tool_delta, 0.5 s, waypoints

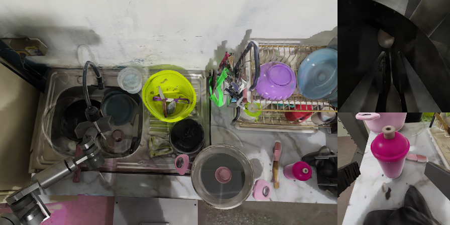R 607 1095 57, -81 59 3, 6 3 100, 96. L -352 1327 339, -5 81 59, 97 -10 22, 13. Camera 1362, 0 96 26, 100 0 0

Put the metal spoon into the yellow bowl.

R500500500500500500500 L500499502500500500487
